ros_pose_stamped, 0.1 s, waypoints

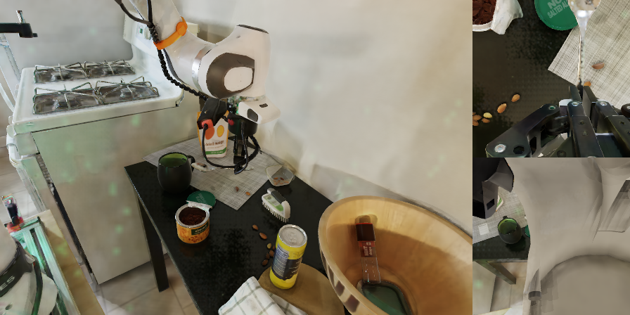R 529 -22 139, -2 4 -100, 74 67 1, 10. Camera 124 -424 537, 59 60 -54, 73 -68 5
pose: {position: {x: 0.5294, y: -0.0223, z: 0.1385}, orientation: {x: -0.404, y: -0.914, z: -0.015, w: 0.017}}
gripper: {position: 0.0096}

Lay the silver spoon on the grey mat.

pose: {position: {x: 0.5843, y: 0.0154, z: 0.1255}, orientation: {x: -0.404, y: -0.914, z: -0.019, w: 0.043}}
gripper: {position: 0.0000}
